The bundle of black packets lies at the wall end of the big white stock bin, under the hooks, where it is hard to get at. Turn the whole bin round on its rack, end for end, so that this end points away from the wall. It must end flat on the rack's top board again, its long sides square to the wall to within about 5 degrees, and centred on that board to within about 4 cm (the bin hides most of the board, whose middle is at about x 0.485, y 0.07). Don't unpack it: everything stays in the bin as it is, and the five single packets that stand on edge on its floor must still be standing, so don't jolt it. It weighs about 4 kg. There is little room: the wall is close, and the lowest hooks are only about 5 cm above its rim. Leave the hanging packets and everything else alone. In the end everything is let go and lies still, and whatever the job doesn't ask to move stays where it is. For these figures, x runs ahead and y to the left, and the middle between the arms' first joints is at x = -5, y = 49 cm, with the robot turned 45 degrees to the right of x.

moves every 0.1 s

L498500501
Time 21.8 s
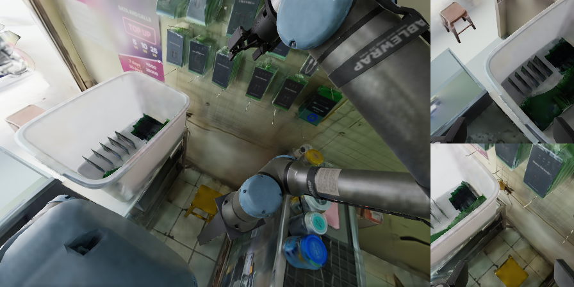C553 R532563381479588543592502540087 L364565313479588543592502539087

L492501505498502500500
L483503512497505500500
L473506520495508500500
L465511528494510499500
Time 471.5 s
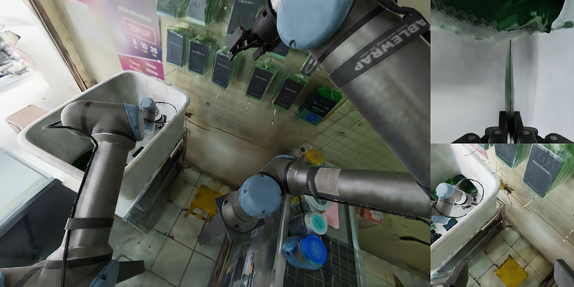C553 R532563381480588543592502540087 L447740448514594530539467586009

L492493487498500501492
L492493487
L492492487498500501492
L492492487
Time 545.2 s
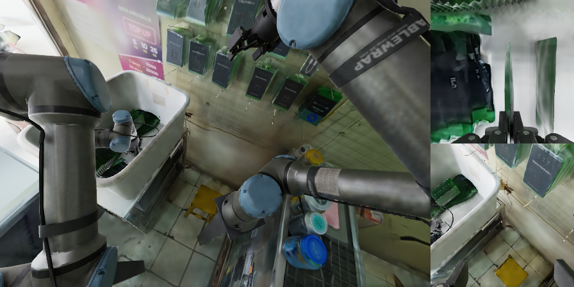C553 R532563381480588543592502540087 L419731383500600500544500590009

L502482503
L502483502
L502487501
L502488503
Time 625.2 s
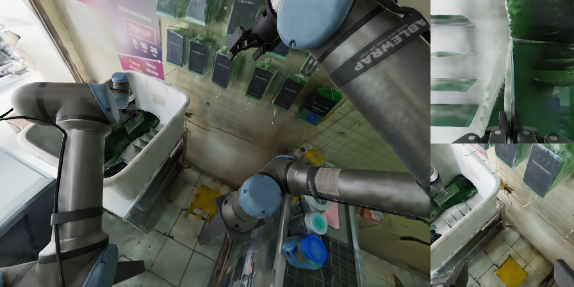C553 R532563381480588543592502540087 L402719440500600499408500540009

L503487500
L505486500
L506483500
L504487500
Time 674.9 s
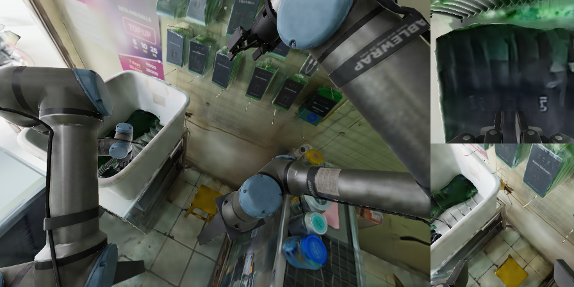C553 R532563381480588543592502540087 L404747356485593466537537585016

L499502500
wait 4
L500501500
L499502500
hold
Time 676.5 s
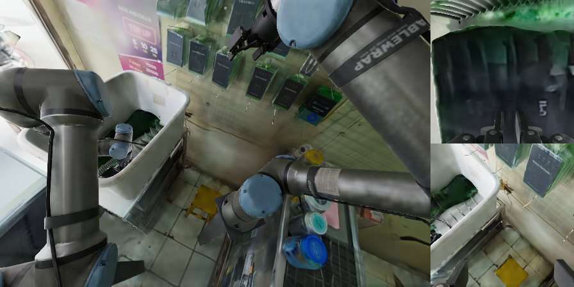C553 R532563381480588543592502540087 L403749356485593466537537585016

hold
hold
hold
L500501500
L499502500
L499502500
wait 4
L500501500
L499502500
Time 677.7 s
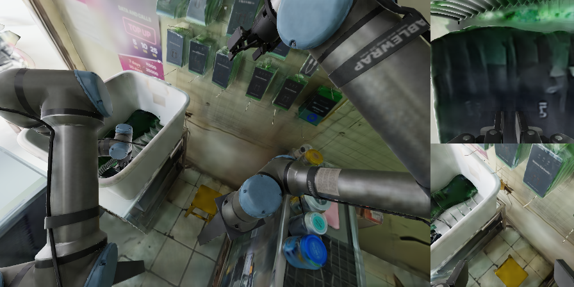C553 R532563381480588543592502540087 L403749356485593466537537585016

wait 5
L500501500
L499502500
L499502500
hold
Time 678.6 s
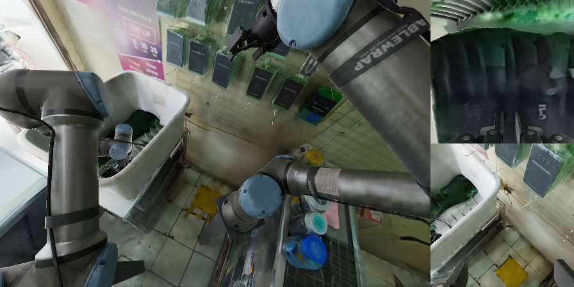C553 R532563381480588543592502540087 L403750357485593466537537585016

hold
hold
hold
L500501500
L499502500
L499503500
L499502499
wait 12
L499501499
L498501499
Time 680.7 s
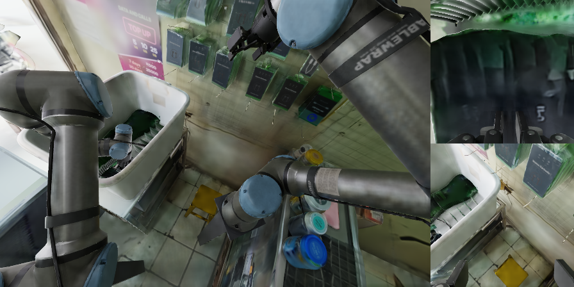C553 R532563381480588543592502540087 L402750357485593466537537585016

L498501500
L497501499
L497501499
L497501499
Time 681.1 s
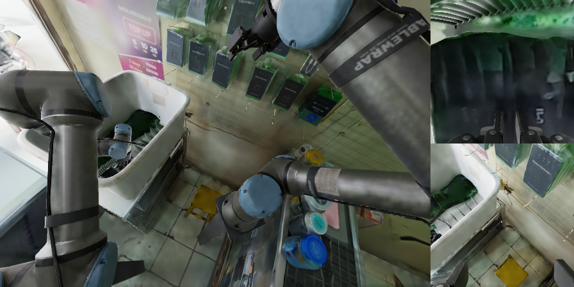C553 R532563381480588543592502540087 L402750358485593466537537585016

L498501499
L499501499
L499501498
L499501498
L500501498
L500501498
L500501498
L500501498
L500501498
L500501498
L500501498
L500501498
L500501498
L499501498
L499501498
L498501499
L498502499
L497502499
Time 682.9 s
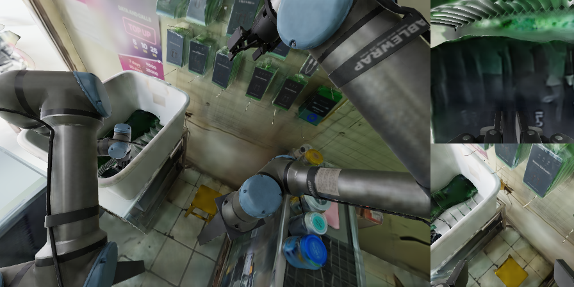C553 R532563381480588543592502540087 L401751358485593466537537585016

L498502499
L498501498
L499501498
L499501497
L499501497
L499501497
L499501498
L499501498
L499501497
L499501497
L499501497
L499501497
L499501497
L499501497
L500501497
L500502497
L500502497
L500502497
L500502497
L500502497
L500502497
L500502497
L500502497
L500502497
L500502497
L500502497
L500502497
L500502497
L500502497
L500502497
L500503497
L500503497
L500503497
L500502497
L500503497
L500503497
L500503497
L500502497
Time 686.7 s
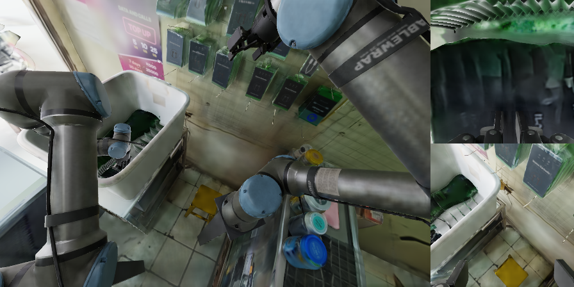C553 R532563381480588543592502540087 L400751358485593466537537585016

L500503497
L500504498
L500502497
L500504497
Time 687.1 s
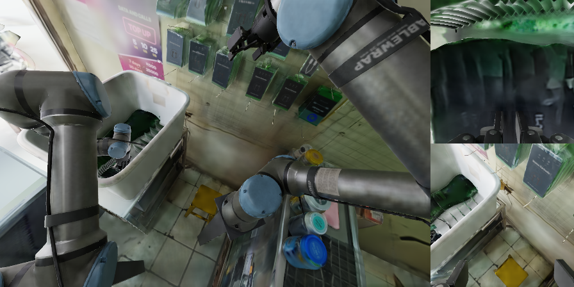C553 R532563381480588543592502540087 L400751358485593466537537585016

L500503498
L500502498
L499505498
L500500500
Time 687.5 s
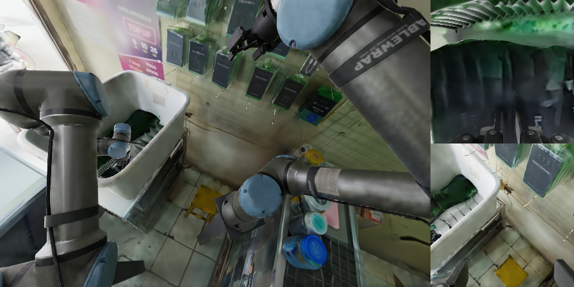C553 R532563381480588543592502540087 L400750358485593466537537585016

L500500500
hold
L501497500
L500493500
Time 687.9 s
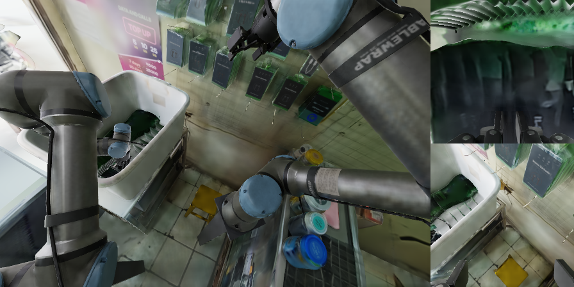C553 R532563381480588543592502540087 L400750358485593466537537585016

L500494500
L500496500
hold
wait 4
L501497501
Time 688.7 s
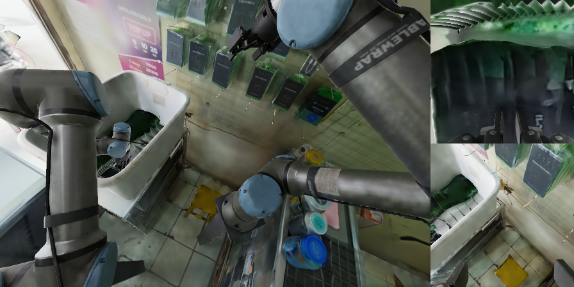C553 R532563381480588543592502540087 L400749358485593466537537585016

L502496501500500499500
L506492500499500496500
L510490499499500494500
L511488499498500493500
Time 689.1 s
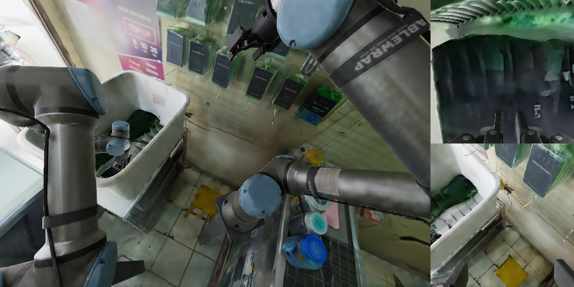C553 R532563381480588543592502540087 L403746358490593465539536585016

L513491499498500494500
L514494498498500494500
L516495498499500494500
L515495498499500494500
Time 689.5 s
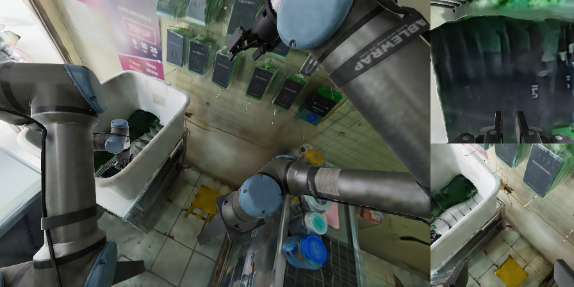C553 R532563381480588543592502540087 L407744357497593463542535584016

L515497497498500494500
L515498496498500494500
L516499496498500494500
L515499496499500495500
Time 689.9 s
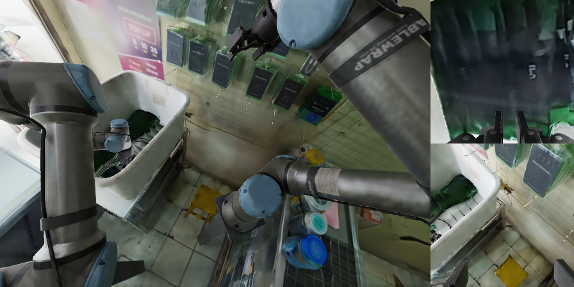C553 R532563381480588543592502540087 L413743356504592461544534583016

L515500496498500495500
L514500496499500495500
L514501496498500495500
L513502495499500495500
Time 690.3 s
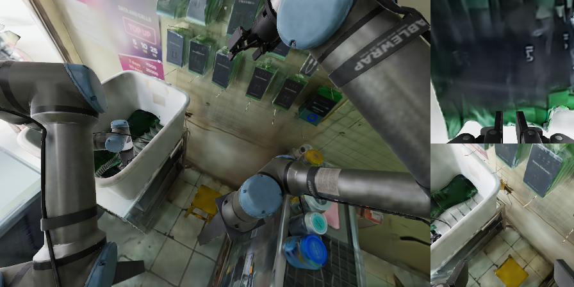C553 R532563381480588543592502540087 L417743354510591459546532583016

L511501497498500496500
L510502496499500496500
L509503496499500497500
L509503496499500497500
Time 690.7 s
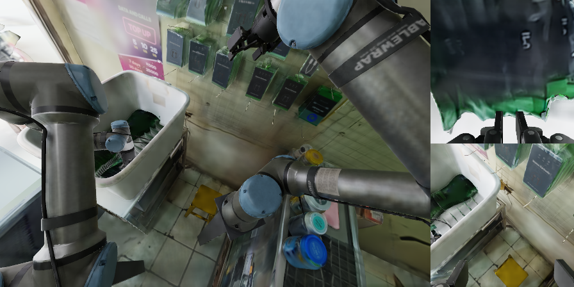C553 R532563381480588543592502540087 L421743353514590458547531583016

L508503496499500497500
L508503496498500497500
L507503497499500497500
L506503496
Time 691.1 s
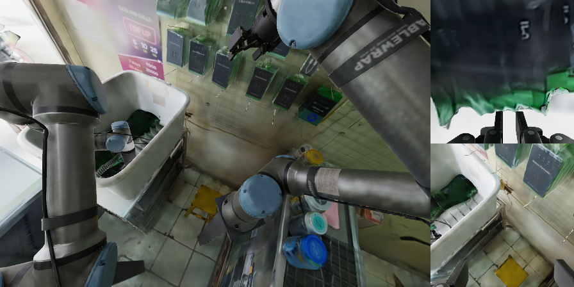C553 R532563381480588543592502540087 L423744353517589457548531582016

L506503497499500498500
L505503497
L505502498499500498500
L504502498
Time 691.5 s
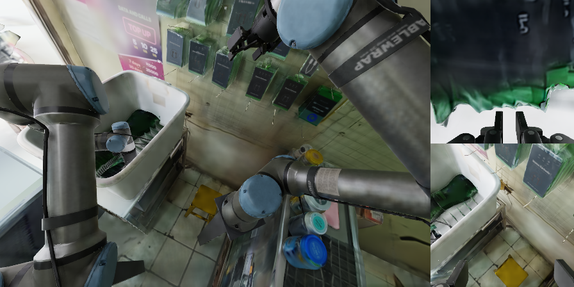C553 R532563381480588543592502540087 L424744352519588457549530582016

L504502497
L504503497499500499500
L504503497
L504503498499501498500
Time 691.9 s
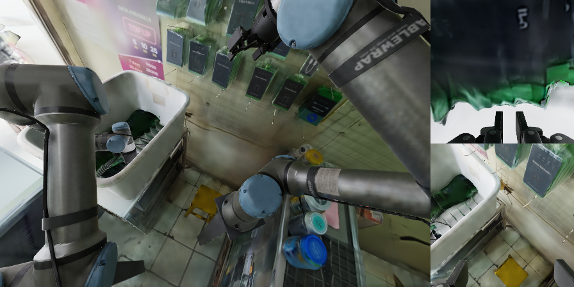C553 R532563381480588543592502540087 L425744352520588456549530582016

L504502498
L504502497
L504502498500500499500
L504502497
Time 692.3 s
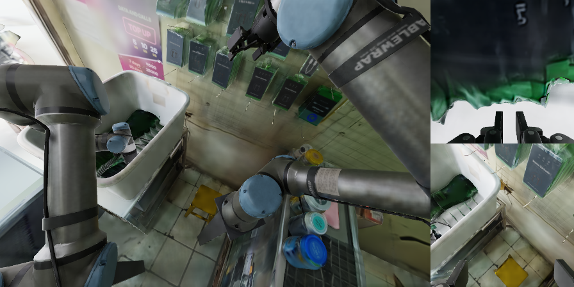C553 R532563381480588543592502540087 L426745351521587456550529582016

L503502498499500499500
L503503497
L503503498499500498500
L503502498
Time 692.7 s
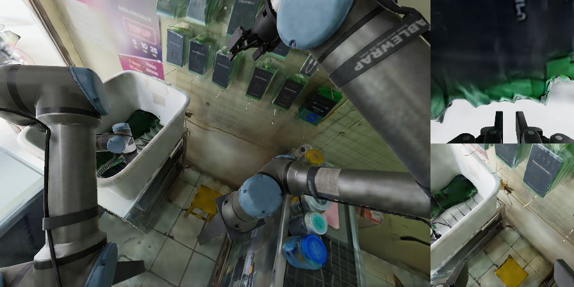C553 R532563381480588543592502540087 L427745351522587456550529581016

L502502499
L501502499
L501502499
L500501499
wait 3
L501500499
L502500499
L503499499
L502499499
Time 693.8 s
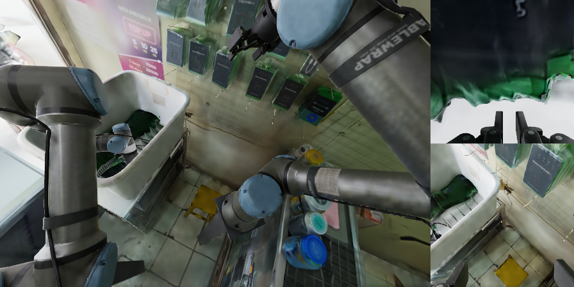C553 R532563381480588543592502540087 L428745350522586455550529581016

L502499499
L502499499
L503499500
L503499500
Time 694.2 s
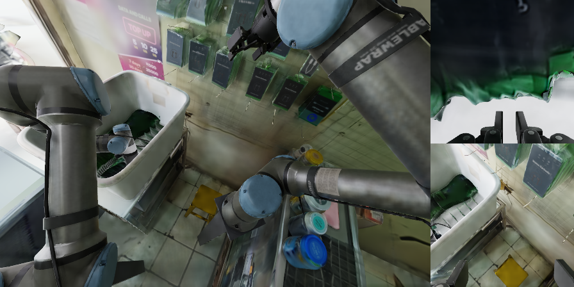C553 R532563381480588543592502540087 L429745349522586455551529581016

L503499500
L502500500
L502500500
L502501500
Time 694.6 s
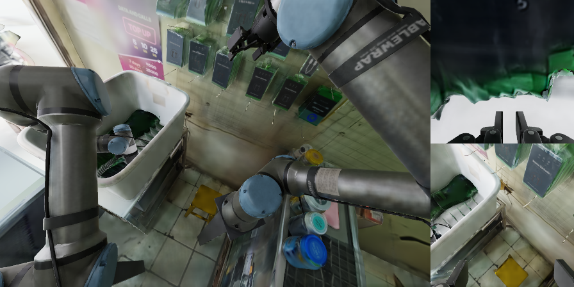C553 R532563381480588543592502540087 L429746349522587455550529581016

L502501500
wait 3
L501501499
L501501499
L501502499
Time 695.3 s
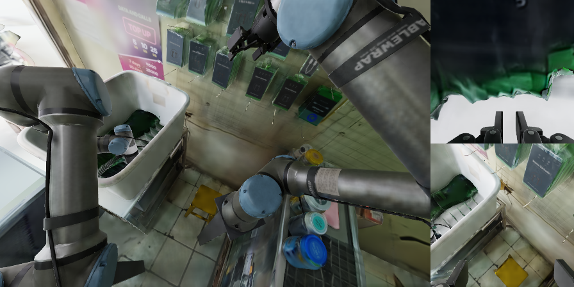C553 R532563381480588543592502540087 L430746349522587455551529581016

L500501499
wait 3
L500501500
hold
L500502499
hold
hold
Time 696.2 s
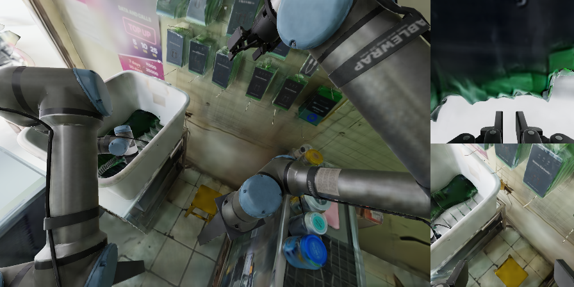C553 R532563381480588543592502540087 L430747349522587455551529581016

hold
hold
L500501499
L501502499
L501502499
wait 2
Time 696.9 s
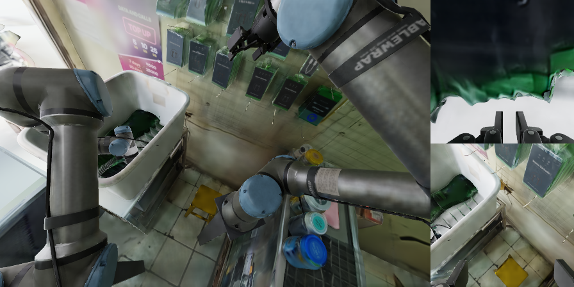C553 R532563381480588543592502540087 L430747348522587455551529581016

hold
hold
L500501499
L500502499
L500502499
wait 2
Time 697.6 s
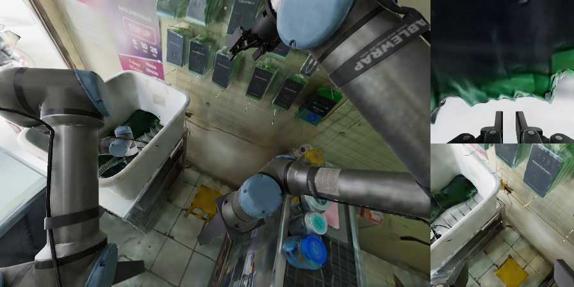C553 R532563381480588543592502540087 L430748348522587455551529581016

hold
hold
L500501500
L501502500
L501502499
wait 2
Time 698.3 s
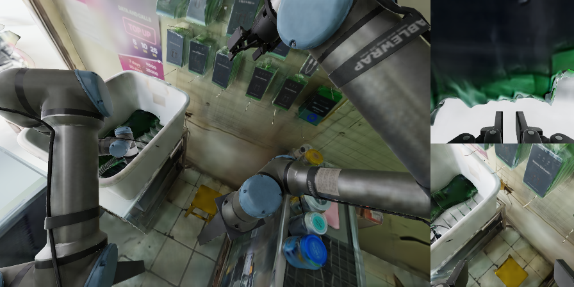C553 R532563381480588543592502540087 L430748348522587455551529581016

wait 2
L501501499
L501502499
L501503499
L500502499
hold
